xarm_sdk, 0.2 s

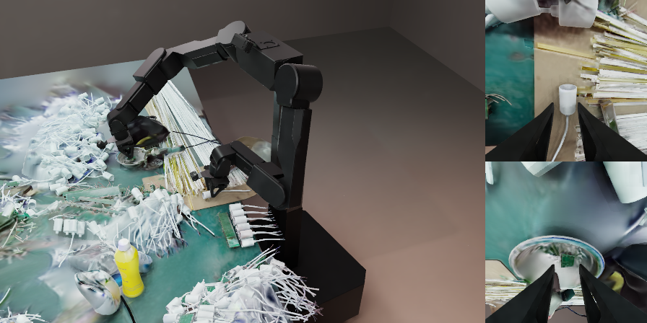R 543 -369 40, -22 4 -97, -16 -99 0, 37. L 354 19 33, 19 -17 -97, -8 -99 15, 37. Base. Camera 992 1415 1217, -40 -72 -56, -88 48 0
right.set_servo_cartesian([542.8, -369.2, 40.3, -179.9, 12.9, -9.1])
right.set_gripper_position(319)
left.set_servo_cartesian([353.6, 19.3, 32.9, 171.0, -11.7, -2.7])
left.set_gripper_position(316)
base.move(0.0, 0.0, 0.0)

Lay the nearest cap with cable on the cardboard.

right.set_servo_cartesian([558.7, -364.4, 72.5, -178.9, 10.5, -6.1])
right.set_gripper_position(325)
left.set_servo_cartesian([359.9, 23.4, 66.1, 173.5, -13.6, -8.8])
left.set_gripper_position(325)
